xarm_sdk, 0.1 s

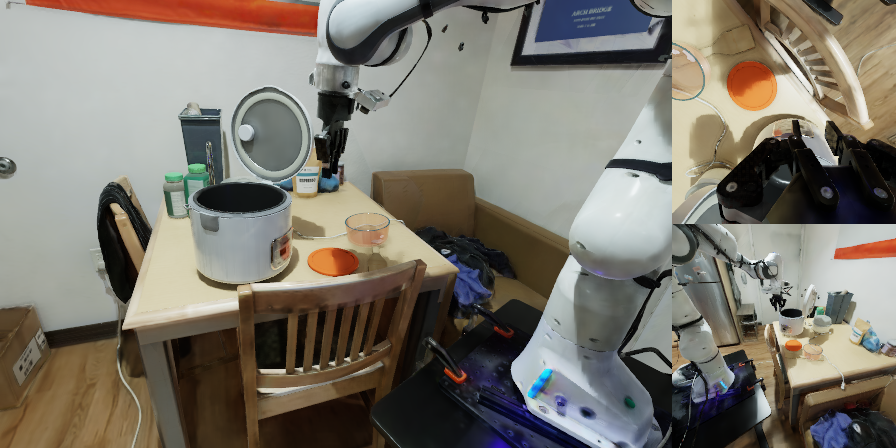R 505 155 321, 3 -1 -100, -48 88 -2, 30. Camera -56 621 521, 68 -60 -41, -64 -77 6
arm.set_servo_cartesian([505.2, 155.3, 320.6, -178.7, 1.4, -151.1])
arm.set_gripper_position(304)

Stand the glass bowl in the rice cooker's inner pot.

arm.set_servo_cartesian([513.1, 69.1, 299.4, -180.1, 1.7, -151.1])
arm.set_gripper_position(385)
